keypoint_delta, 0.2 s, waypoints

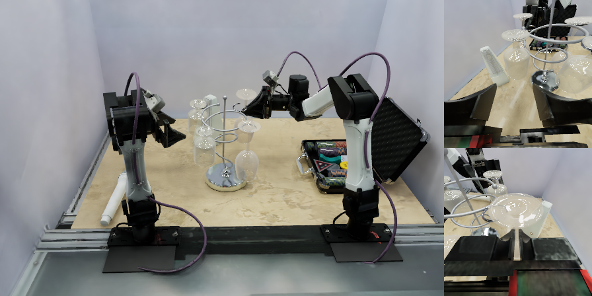R 89 557 1143, -100 1 5, 5 -15 99, 9. L -147 579 1054, 87 0 50, 49 17 -86, 87. Camera 761, 1 53 85, 100 -1 0

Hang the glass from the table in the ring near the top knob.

R491506485501500513501504494 L500500500502501496498499504
